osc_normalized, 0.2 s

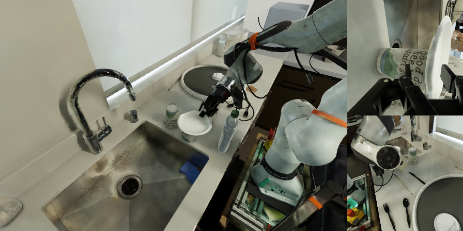R 351 26 291, 15 87 -47, 8 47 88, 46. Camera 138 558 824, 42 -59 -68, -81 -58 0

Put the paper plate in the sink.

[0.000, 0.000, 0.000, 0.000, 0.000, 0.000, -0.05]
